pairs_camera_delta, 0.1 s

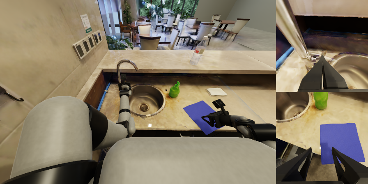R 441 157 556, -21 10 97, 94 -23 23, 59. L -123 -83 828, -9 -42 90, 100 -7 6, 0. Base. Camera 629, 0 -70 -72

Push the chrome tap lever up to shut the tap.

R: rotation rx=+0.0 ry=+0.1 rz=+0.0 grip=-1 | L: position x=-1 y=-3 z=+1 rotation rx=+0.0 ry=+0.1 rz=-0.1 | base forward=+0 left=+0 turn_left=+0.0
